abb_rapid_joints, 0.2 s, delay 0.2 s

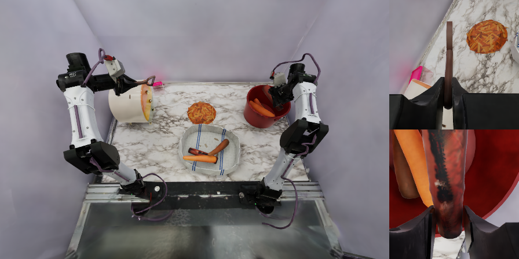R joints -10 120 122 -65 -3 -35, 468 -403 183, 44 -2 -90, 38 -90 20, 35. L joints 23 92 108 -66 70 67, 372 307 373, 58 -77 -28, -81 -49 -32, 10. Camera -110 16 853, 49 3 -87, 7 -100 0
T_ROB_R: MoveAbsJ [-10.4,119.8,121.7,-65.3,-3.1,-35.0], vmax, fine, tool0;
T_ROB_R: g_MoveTo 34.8;
T_ROB_L: MoveAbsJ [23.3,91.6,107.9,-65.9,69.5,67.2], vmax, fine, tool0;
T_ROB_L: g_MoveTo 9.7;

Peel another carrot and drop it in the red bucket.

T_ROB_R: MoveAbsJ [-10.2,120.7,123.5,-67.1,-4.8,-33.0], vmax, fine, tool0;
T_ROB_R: g_MoveTo 0.0;
T_ROB_L: MoveAbsJ [23.6,94.7,109.2,-82.9,74.4,69.0], vmax, fine, tool0;
T_ROB_L: g_MoveTo 0.0;
